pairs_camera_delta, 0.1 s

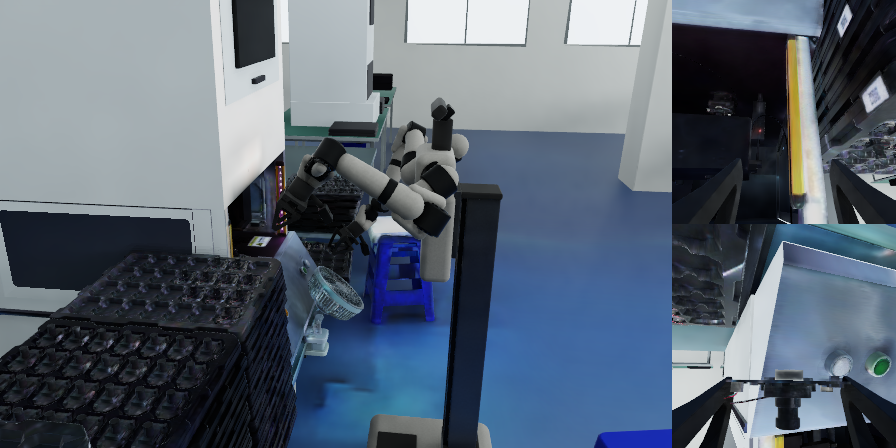R -12 92 2209, -76 65 5, 22 33 -92, 68. L -149 -4 1510, -58 77 28, -2 33 -94, 55. Camera 782, 0 -94 -34

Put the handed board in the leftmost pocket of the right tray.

R: position x=+5 y=+6 z=+25 rotation rx=-0.1 ry=+4.8 rz=+1.2 grip=-16 | L: position x=-12 y=+8 z=-29 rotation rx=+0.6 ry=-5.9 rz=-2.2 grip=+1
